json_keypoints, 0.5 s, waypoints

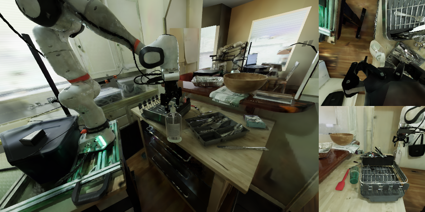R 428 -191 235, 1 -1 -100, 93 36 0, 85. Camera 183 -654 505, 31 85 -43, 92 -39 -10
{"arm": {"points": [427.8, -190.2, 355.1, 379.5, -210.3, 235.0, 477.3, -172.1, 235.2]}}

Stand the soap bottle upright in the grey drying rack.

{"arm": {"points": [428.9, -191.7, 348.7, 404.9, -201.2, 228.6, 453.9, -182.1, 228.8]}}
